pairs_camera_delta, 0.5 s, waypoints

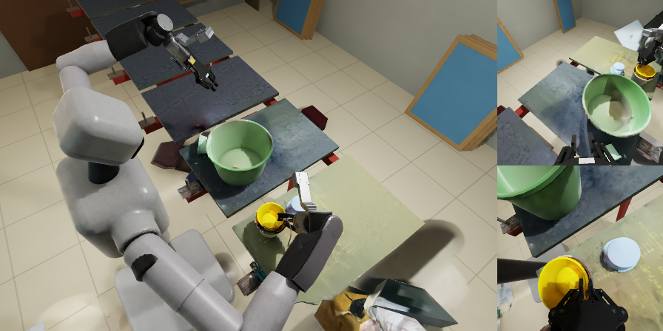R 120 170 986, -25 9 96, 97 7 24, 7. L -130 -303 1097, 65 60 48, -29 77 -56, 23. Camera 992, 1 -59 -81

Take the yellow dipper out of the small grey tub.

R: position x=+11 y=-25 z=-45 rotation rx=+0.4 ry=+1.0 rz=+1.7 grip=-7 | L: position x=+0 y=+0 z=+0 grip=+1
